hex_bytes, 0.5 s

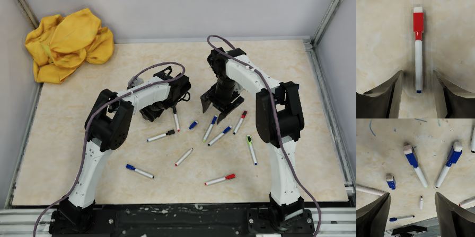R 96 906 516, -6 100 -8, 70 -2 -71, 60. L -144 956 559, -61 72 32, 49 2 87, 38. Camera 975, -3 87 48, 100 3 0

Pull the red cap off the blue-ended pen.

8008008008008008004BB8167FD7EC800801809FFF
